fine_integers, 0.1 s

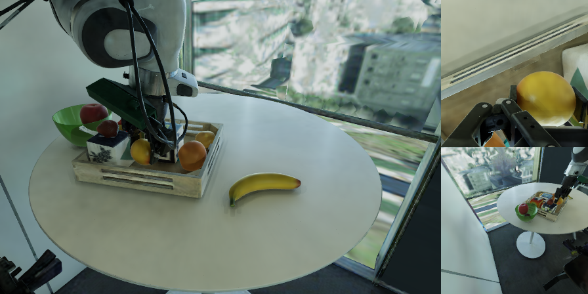R 516 28 68, -4 24 -97, -3 97 24, 58. Camera 166 -416 398, 72 48 -50, 57 -82 3
51611,2763,6809,523,-30823,-3729,5848

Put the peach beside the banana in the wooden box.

52534,2617,3875,886,-30894,-3857,1823
